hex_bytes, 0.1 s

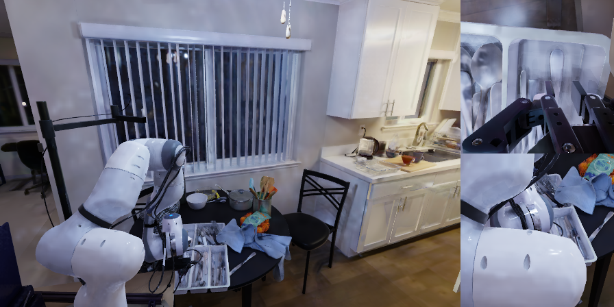R -252 887 852, 0 100 -1, -99 0 -16, 25. Camera 926, 0 29 96, 100 0 0

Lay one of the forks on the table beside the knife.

8017FF81C800800800B9B
